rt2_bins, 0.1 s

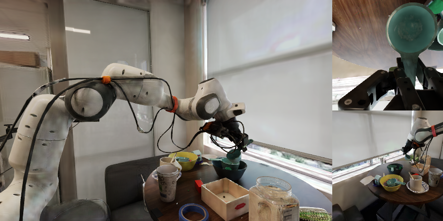R 779 -63 184, 51 -8 -86, 18 98 2, 23. Camera 169 -554 402, 44 90 -6, 90 -44 -2

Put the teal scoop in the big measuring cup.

0 141 139 123 127 124 137 255
